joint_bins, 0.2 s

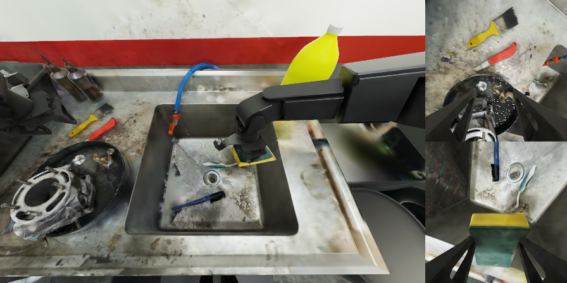R joints -72 26 105 -96 -70 32 77, 437 -94 314, -16 -12 -98, 95 26 -19, 69. L joints 47 -81 -57 112 99 54 -60, 465 453 433, 21 1 -98, 44 -90 9, 67. Torso joints 62. Base. Camera 219 23 765, 50 0 -86, 0 -100 0

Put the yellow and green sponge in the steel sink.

137 105 142 151 134 105 120 131 128 128 128 128 128 128 128 173 128 128 128 128
